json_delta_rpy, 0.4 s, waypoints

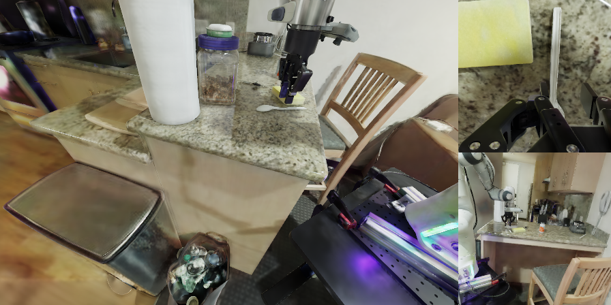R 438 186 45, -1 -2 -100, -95 33 0, 38. Camera 100 570 238, 64 -38 -66, -47 -88 6

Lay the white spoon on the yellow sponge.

{"arm": {"position": {"x": 8.5, "y": 4.7, "z": -0.2}, "rotation": {"roll": 0.7, "pitch": -0.5, "yaw": 1.0}}}
